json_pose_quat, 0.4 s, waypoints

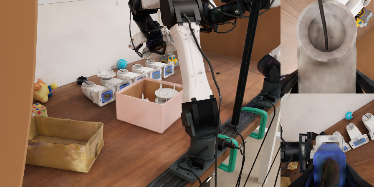R 286 -123 291, 93 10 -36, -13 -82 -56, 37. L 389 -81 200, 8 -70 -71, 68 -49 55, 63. Camera -289 807 480, 61 -69 -40, -75 -66 -1
{"right": {"position": [0.286, -0.123, 0.291], "rotation": [0.209, -0.795, 0.218, -0.526], "gripper": 0.037}, "left": {"position": [0.389, -0.081, 0.200], "rotation": [0.363, 0.857, 0.350, -0.104], "gripper": 0.063}}

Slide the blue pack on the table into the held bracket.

{"right": {"position": [0.288, -0.124, 0.281], "rotation": [0.204, -0.799, 0.218, -0.522], "gripper": 0.000}, "left": {"gripper": 0.021}}
